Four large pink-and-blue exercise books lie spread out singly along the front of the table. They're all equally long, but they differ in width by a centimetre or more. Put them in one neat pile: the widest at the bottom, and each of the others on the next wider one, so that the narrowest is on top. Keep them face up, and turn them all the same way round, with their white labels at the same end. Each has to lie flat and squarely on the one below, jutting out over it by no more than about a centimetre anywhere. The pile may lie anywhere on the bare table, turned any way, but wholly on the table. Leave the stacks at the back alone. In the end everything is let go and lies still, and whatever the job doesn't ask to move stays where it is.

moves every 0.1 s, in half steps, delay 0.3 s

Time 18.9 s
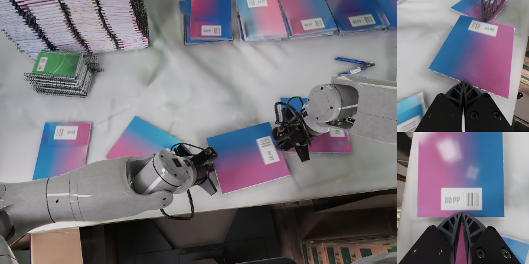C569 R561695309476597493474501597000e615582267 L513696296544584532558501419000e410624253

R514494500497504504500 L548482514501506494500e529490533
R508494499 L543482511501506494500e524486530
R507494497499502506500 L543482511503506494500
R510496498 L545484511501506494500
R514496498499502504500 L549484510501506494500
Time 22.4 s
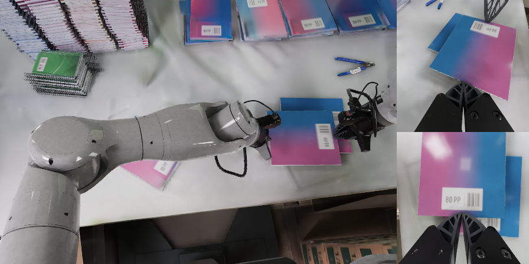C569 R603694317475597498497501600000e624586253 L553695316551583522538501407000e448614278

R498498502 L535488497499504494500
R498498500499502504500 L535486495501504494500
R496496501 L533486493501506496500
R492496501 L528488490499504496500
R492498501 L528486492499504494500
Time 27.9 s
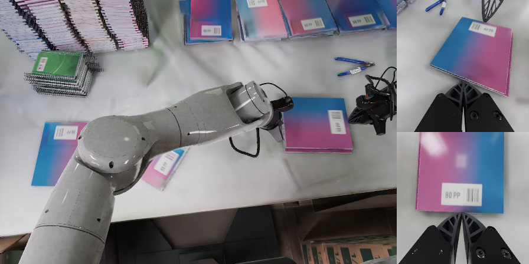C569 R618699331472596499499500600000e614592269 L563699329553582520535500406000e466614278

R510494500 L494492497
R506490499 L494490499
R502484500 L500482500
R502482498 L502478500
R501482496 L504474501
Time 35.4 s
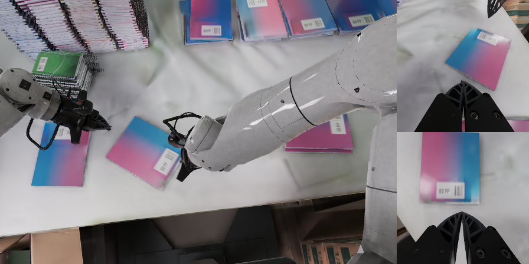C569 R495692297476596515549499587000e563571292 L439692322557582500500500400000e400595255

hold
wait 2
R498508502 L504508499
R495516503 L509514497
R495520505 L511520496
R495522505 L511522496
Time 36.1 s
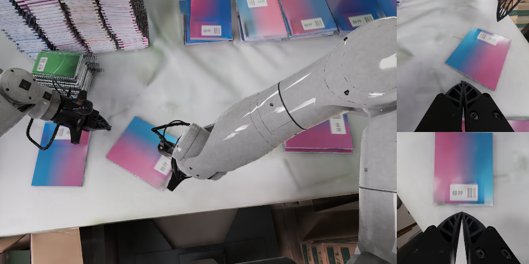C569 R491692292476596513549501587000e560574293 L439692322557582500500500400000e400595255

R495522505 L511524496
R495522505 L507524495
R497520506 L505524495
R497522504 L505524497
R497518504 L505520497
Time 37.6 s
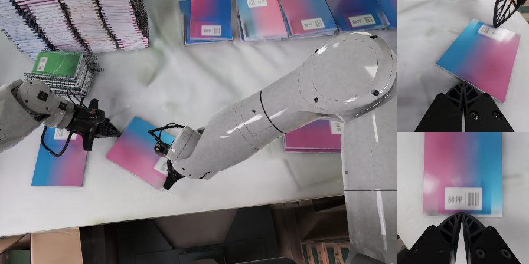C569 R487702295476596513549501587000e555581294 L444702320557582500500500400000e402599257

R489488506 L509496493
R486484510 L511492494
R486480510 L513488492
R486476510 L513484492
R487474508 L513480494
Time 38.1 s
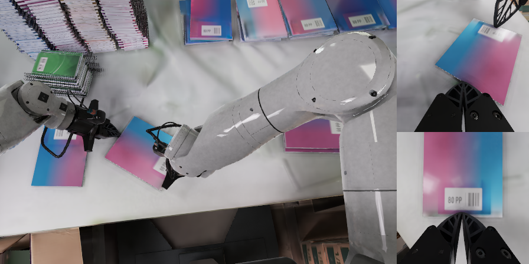C569 R487701295477597512549501587000e554581294 L444701320556583501501501400000e401598256

R487472508 L513480494
R489472508 L515480492
R488480510 L515486492
R488488510 L513494492
R488490510 L514498490
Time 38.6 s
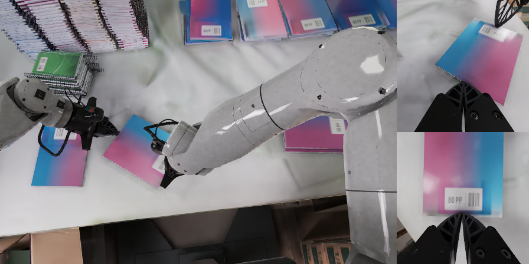C569 R486697295478597511549501587000e555578294 L444697320556583502501501400000e400596255

R488492510 L514498490
R488492510 L513498492
R490492511 L515500492
R490492511 L515500492
R488492510 L513500492
R488492510 L513500492
R488492510 L515500492
R488492510 L515500492
R488492510 L513500492
R488492510 L513500492
R496490512 L522498491
R502488512 L528496492
R512486514 L538492492
R518484517504498503500 L544490493498500498500
R512486516 L537490494
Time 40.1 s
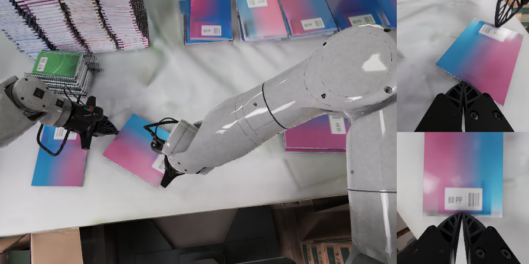C569 R487696295478597511549501587000e556577293 L444696320556583502502501400000e400595254

R510488516 L537490494
R514486516503498505500 L542490492499500496500
R520486517503496505500 L548490493
R518486517 L546488493499500494500
R516488515 L546490493
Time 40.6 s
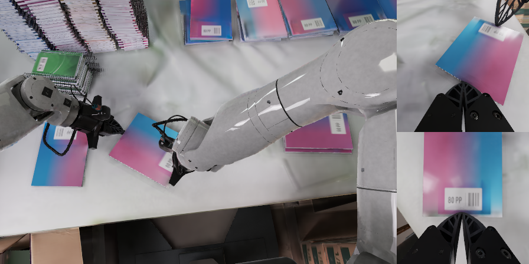C569 R492694296477597511547501588000e560574293 L449695320555583503503501400000e400594254

R518488515502498502500 L548490493499500496500
R520488515 L548490491
R518488517503498505500 L548488493501502496500
R516490515503496505500 L548490493499500496500
R518490515 L548492493
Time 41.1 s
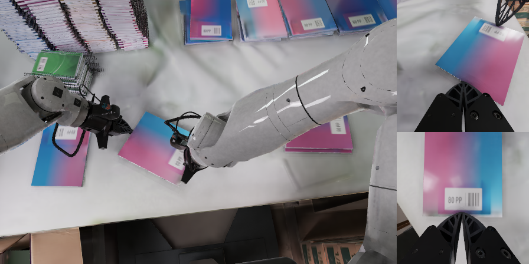C569 R499693297477597510545501589000e566572292 L455694320555583504507501400000e400594255

R520490515 L550492492499500496500
R516492515504498503500 L548492491
R516492515 L546492491
R518492515502496502500 L548492491499502494500
R520492515 L552494492499500494500
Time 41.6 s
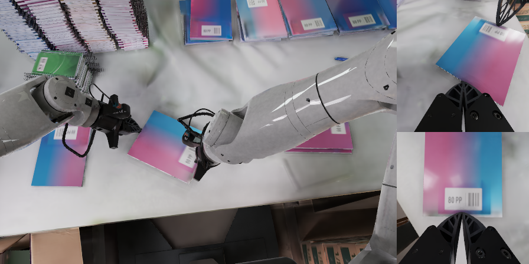C569 R506692299477597510543501590000e572570290 L461693320555584506510501400000e400593255

R518492515 L548496489
R518492513503498505500 L547496487499502496500
R518492513503496505500 L548494489499500496500
R520494513 L550494490
R516494513501498504500 L546494489499500496500
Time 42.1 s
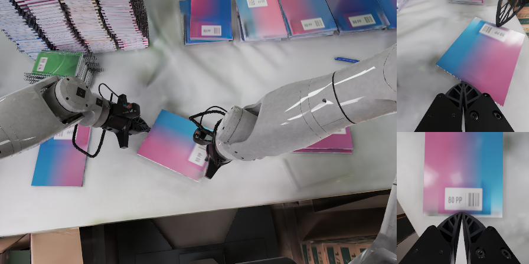C569 R513692300477597509540501592000e577568289 L468693321555583507512501401000e402594257

R516494513 L546496489
R518492515504498503500 L548496489
R520492515504496503500 L550494490499500496500
R516492513 L547494487
R516494513 L547494487
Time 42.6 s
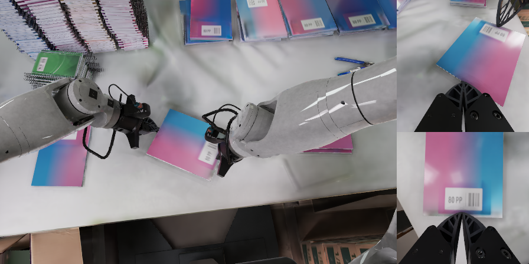C569 R520692301476597508538501593000e582567287 L474693321555583509514501401000e403594258

R516494513501498504500 L549496487499500496500
R518494513501496504500 L551494488
R516492515 L547494487
R518492517504498503500 L546494489497502495500
R518492517 L549494487497500495500
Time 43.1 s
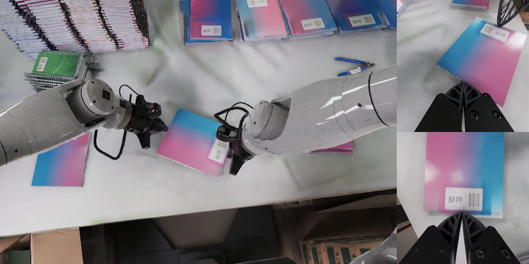C569 R526692302476597507535502594000e586565285 L481693321554583511517502402000e405595260

R520494515503498505500 L551494488
R516494515 L547494487499500496500
R518494515504498503500 L547494487
R518492515502496502500 L549494487499500496500
R520492515 L551492488
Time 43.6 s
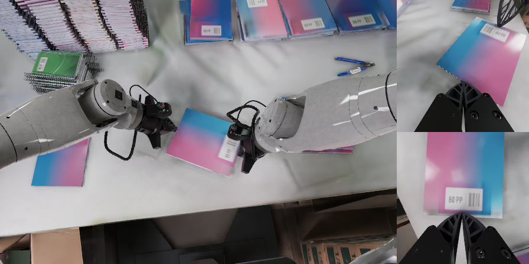C569 R533692303475597507533501595000e590564282 L487693321554583512520501402000e407596262

R518494517503498505500 L547492487
R518494515503496505500 L547494487499500496500
R518494515 L549494487
R520494515 L551494486499500494500
R516492515504498503500 L547492487499502494500
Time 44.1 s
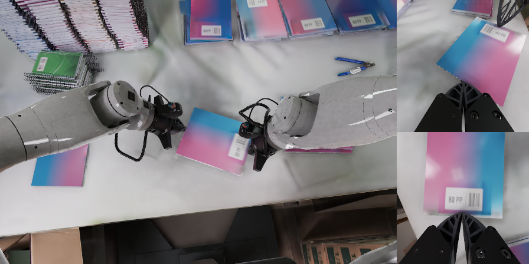C569 R540692305475597506530501595000e593563280 L493693322553583514522502403000e409597264

R516492513 L547494485497502495500
R518494513501496504500 L549492487
R520494515501496504500 L551492488499500496500
R516494517 L548492489
R516494513504498503500 L547492487499500496500
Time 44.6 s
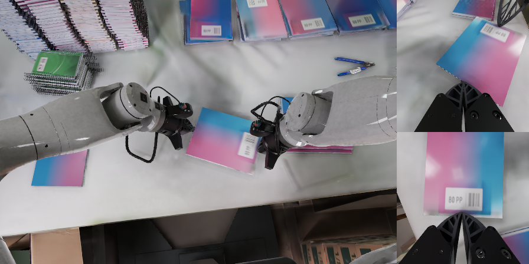C569 R547692306475597506527501596000e596562278 L500693321553583515525502403000e412598266

R516494513503496505500 L549492487
R518494513 L551492488499500494500
R516494513502498502500 L549492487
R514494512502496502500 L547492487497500495500
R516494513501496504500 L549492487
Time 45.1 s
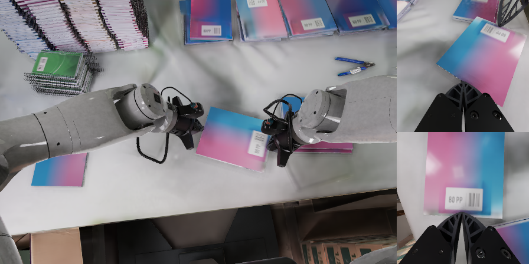C569 R554692308475597505525501597000e598561276 L506693322553583517528502404000e415600269

R518494513501496504500 L552492488499500496500
R514494512 L549492487
R514494512 L547492487
R516492513503496505500 L548490489499500494500
R518492513503496505500 L551490488
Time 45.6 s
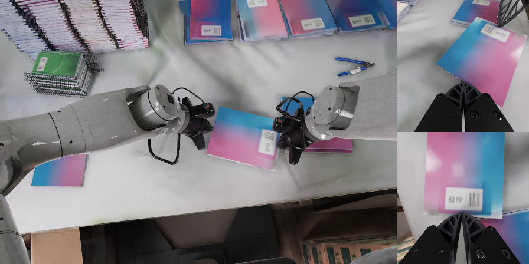C569 R561692309475597504522502598000e600561274 L513693322552583518530502405000e419602271

R515494510 L547492487499500496500
R515496510501496504500 L549492487
R516494513501496504500 L550492490499500496500
R518494513502496502500 L550490490
R513494510 L547490487497500493500
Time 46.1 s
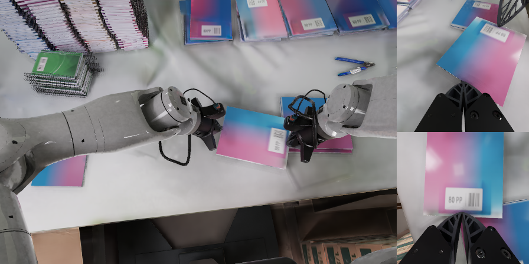C569 R568692310475597504520501598000e602561272 L519693322552583520533502405000e423604273

R513496510503496505500 L547490487499500494500
R515496510503496505500 L549490487499500496500
R519494511 L552490488499500496500
R515494510501496504500 L548490489
R513494510501496504500 L549490487499500494500
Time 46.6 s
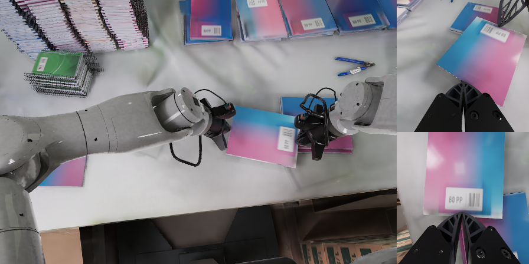C569 R574692312475597503517501599000e603561271 L526693322551583521535502406000e427606274

R515496510 L549490487497498495500
R517496511501496504500 L551490488
R515496510 L549490487499500494500
R513496510501496504500 L549490487499500494500
R515498508 L549490485
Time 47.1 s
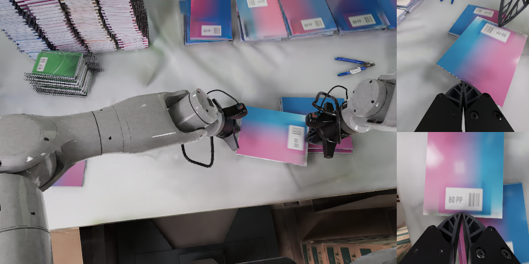C569 R581692313475597503514501599000e604561270 L533693322550583522538502407000e433608276

R517496509501496504500 L552488488499500496500
R513496508 L549488487
R513498508502496502500 L549490487499500494500
R515498508 L551490488499498494500
R517498507499496504500 L553490486499500494500
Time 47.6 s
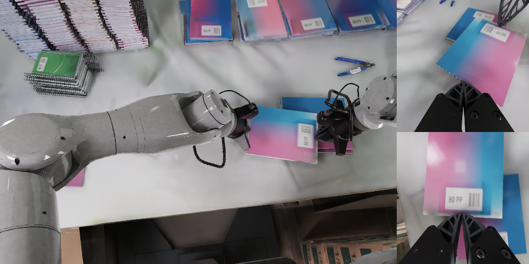C569 R588692315474597502512501599000e605562270 L539693322550583524540502408000e438610277

R513498508499496504500 L549488485499500494500
R513496510 L549488487
R513496508501496504500 L551488488497500495500
R515498508501496504500 L551488488
R513498508501496504500 L549488487499500494500
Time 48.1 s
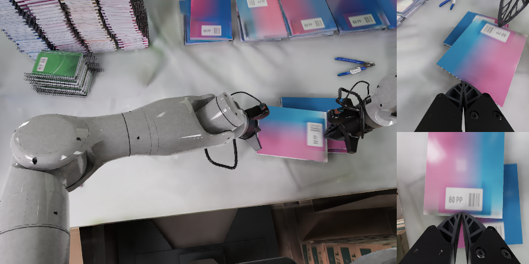C569 R595692316475597501509501600000e606564270 L546693322550583526543503410000e444612278

R501498506 L539488486499500494500
R499498504 L537488485
R501498504 L538488488
R505498505501496504500 L540488488499500496500
R503498507501496504500 L539488486
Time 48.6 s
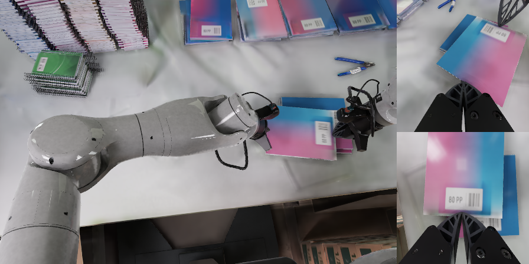C569 R601692317475597501507501600000e607565270 L551693322549583526544502410000e449614278

R501498506 L539488486499500494500e522492503
R499498506 L536488487497500493500e519492505
R497498506501496504500 L532488489
R491498503 L528488486
R491496503 L528488486
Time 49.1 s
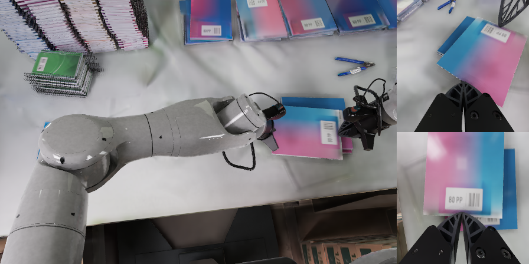C569 R605692318475597501506501600000e608567270 L556693322548583527547502412000e453614278

R493496505 L530488487
R495496505 L530488487
R493498505 L530488487
R493498505 L530488487
R493498505 L531488485499500496500
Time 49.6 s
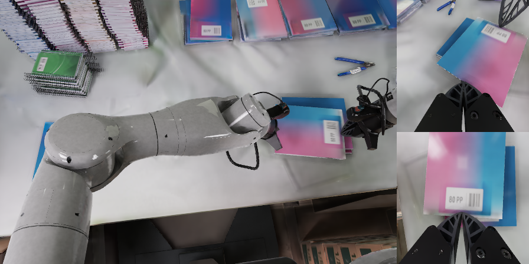C569 R607692318475597500504501600000e608567270 L558693323548583527547502412000e455613278

R493498505501496504500 L531488485
R493498505501496504500 L529490484499502494500
R491498505 L528488486499502494500
R491496507 L528488488499502494500
R493496507 L530488488
